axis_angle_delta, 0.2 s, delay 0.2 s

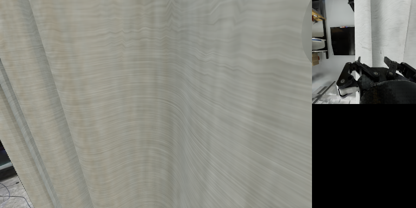R 491 -354 717, 97 8 -21, -8 100 1, 88. Camera 404 704 728, -42 -83 -38, -89 45 0

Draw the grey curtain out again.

done
